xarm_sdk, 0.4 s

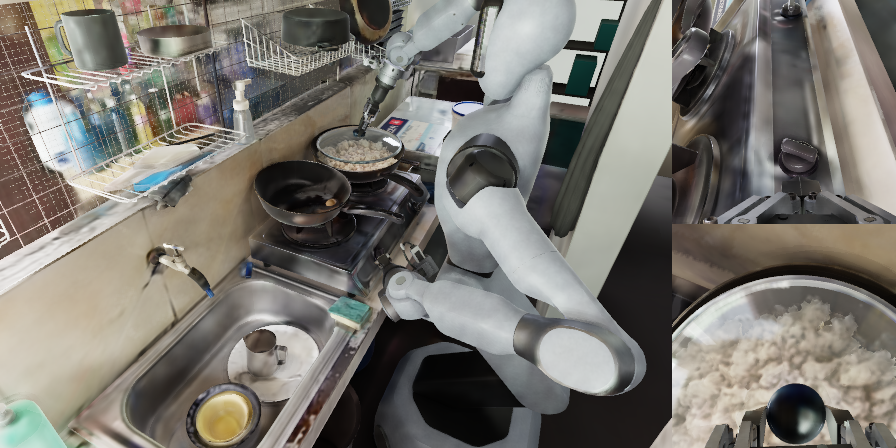R 471 -302 434, 37 18 -91, 42 -91 0, 46. L 212 91 249, 47 -77 -44, -65 3 -76, 0. Camera -82 953 998, 37 -73 -57, -89 -46 0
right.set_servo_cartesian([471.0, -301.9, 433.7, -179.7, -24.5, 24.8])
right.set_gripper_position(431)
left.set_servo_cartesian([212.0, 91.2, 248.6, -120.1, -29.0, -133.0])
left.set_gripper_position(0)

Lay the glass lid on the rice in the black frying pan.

right.set_servo_cartesian([472.8, -301.2, 424.4, -180.0, -24.9, 25.1])
right.set_gripper_position(0)
left.set_servo_cartesian([211.9, 91.1, 248.8, -120.1, -29.1, -133.0])
